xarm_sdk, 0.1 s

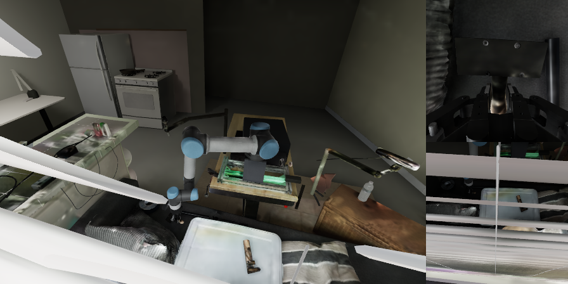R 303 -486 -243, -5 0 -100, -99 14 5, 20. Camera 1152 -27 990, -82 -20 -53, -23 97 0
arm.set_servo_cartesian([303.0, -485.6, -243.4, 177.0, -0.6, -97.9])
arm.set_gripper_position(204)

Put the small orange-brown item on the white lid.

arm.set_servo_cartesian([305.2, -484.6, -153.7, 177.0, -0.6, -96.9])
arm.set_gripper_position(0)
